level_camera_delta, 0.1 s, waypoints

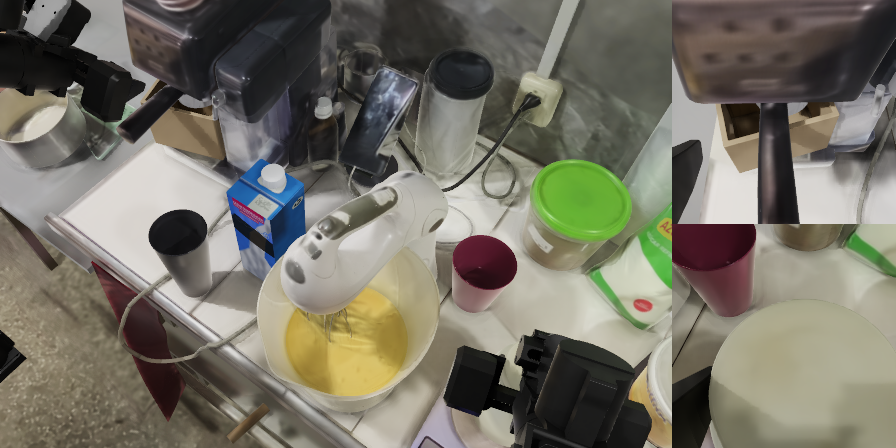R 222 615 220, 26 67 69, 94 0 -34, 73. L -290 499 580, 44 64 63, 82 1 -58, 86. Camera 789, 0 82 57, 100 0 0

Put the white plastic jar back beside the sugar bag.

R500494500500500500487 L500500500500500500500
